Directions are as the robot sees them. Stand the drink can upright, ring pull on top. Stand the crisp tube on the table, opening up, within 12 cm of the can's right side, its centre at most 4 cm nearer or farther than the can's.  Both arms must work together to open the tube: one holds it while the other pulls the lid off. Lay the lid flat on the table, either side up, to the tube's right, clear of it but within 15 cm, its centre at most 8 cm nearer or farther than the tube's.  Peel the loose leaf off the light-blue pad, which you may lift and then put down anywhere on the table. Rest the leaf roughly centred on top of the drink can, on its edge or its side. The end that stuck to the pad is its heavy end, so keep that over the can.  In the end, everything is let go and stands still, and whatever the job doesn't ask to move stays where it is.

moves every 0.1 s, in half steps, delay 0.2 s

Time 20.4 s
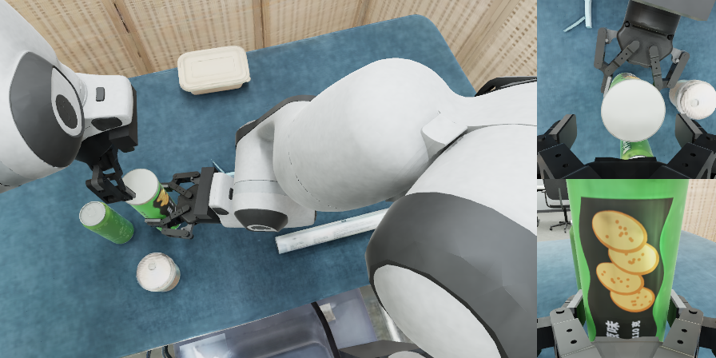C567 R436671308403524509509500600063e537551266 L439636310510599498519496402085e460532202

R503504497 L499522480501486518500
R503504497 L495520481500488515500
R503504497 L488518482501490513500
R503504497 L483516484503490510500
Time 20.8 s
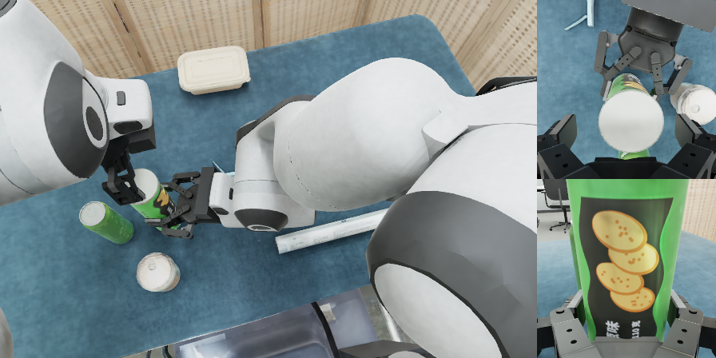C567 R436671308403524509509500600063e537551266 L442637310505600499521498402085e462532201

R503504497 L481514483501490509500
R503504497 L481514483501490507500
R503504497 L483514484501492507500
R503504497 L485512485501494507500
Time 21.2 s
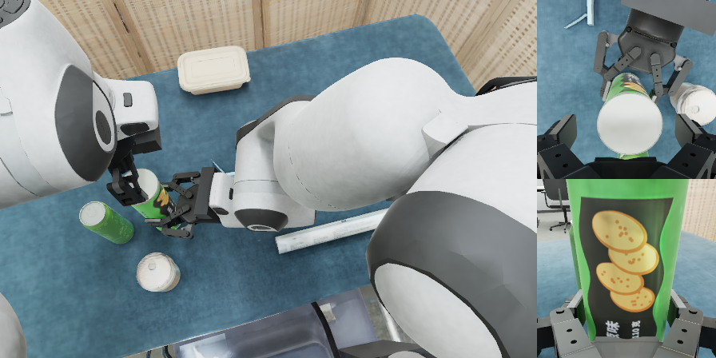C567 R436671308403524509509500600063e537551266 L442637310504600499522498402085e463532200

R503504497 L487508488500496506500
R503504497 L494502493
R503504497
R503504497
